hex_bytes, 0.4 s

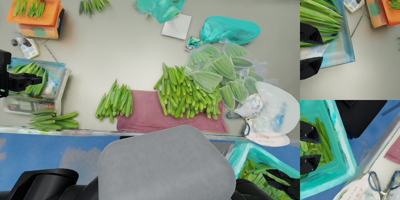R 595 789 -171, -24 93 29, 78 0 62, 23. L -566 650 300, -1 84 55, 95 18 -26, 27. Camera 862, 0 96 27, 100 0 0

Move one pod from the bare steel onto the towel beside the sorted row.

800800800800800800BE29E1D098CB7557F2648B6E
